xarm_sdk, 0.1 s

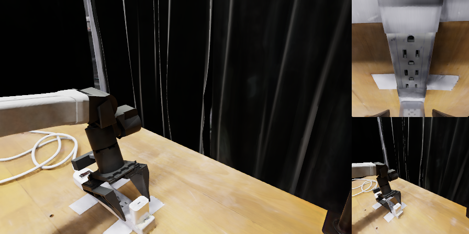R 515 -119 55, -2 -35 -94, 100 -1 -1, 69. Camera 278 -422 456, 70 56 -43, 63 -78 1
arm.set_servo_cartesian([514.8, -119.2, 55.3, -179.1, 20.2, 89.7])
arm.set_gripper_position(791)

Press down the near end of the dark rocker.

arm.set_servo_cartesian([515.0, -123.3, 61.7, -179.8, 20.5, 89.4])
arm.set_gripper_position(755)
